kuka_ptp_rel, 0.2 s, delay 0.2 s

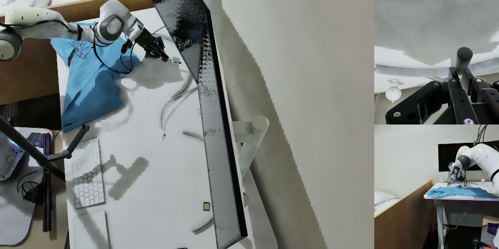R joints -29 50 -36 -76 -23 142 80, 741 411 60, 69 -26 -67, 35 94 0, 13. Camera 897 -507 1156, -3 46 -89, 100 5 -1

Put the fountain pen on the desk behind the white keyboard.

PTP_REL {A1 -0.10, A2 0.06, A3 0.07, A4 0.17, A5 0.01, A6 -0.05, A7 -0.04}
GRIP(0.1)
